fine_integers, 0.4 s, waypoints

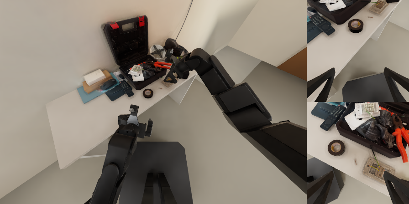R 611 -66 139, 26 56 -79, 91 -42 0, 99. L 355 93 93, 73 -15 -67, -21 -98 0, 99. Base. Camera 216 25 502, 50 0 -87, 0 -100 0
61051,-6585,13858,-22557,-14482,-7788,9923,35498,9263,9322,27810,-2909,12432,9939,0,0,0

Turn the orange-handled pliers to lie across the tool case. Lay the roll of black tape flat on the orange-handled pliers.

60976,-6553,13793,-22517,-14499,-7799,9923,35578,9277,9361,27843,-2768,12428,9939,1828,-699,99
